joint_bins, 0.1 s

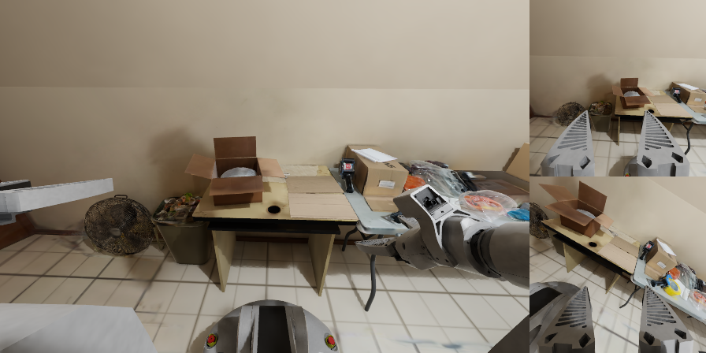R joints -137 -63 64 -167 113 -62 -56, 124 -263 223, 78 1 -63, 32 -87 37, 119. L joints 139 8 -139 -167 -141 65 3, 15 337 416, 94 1 -35, 2 -100 2, 119. Base. Head 0 27. Camera -243 24 570, 89 1 -46, 1 -100 0

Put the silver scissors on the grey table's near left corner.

128 128 128 128 128 128 128 253 128 128 128 128 128 128 128 253 132 128 128 128 128
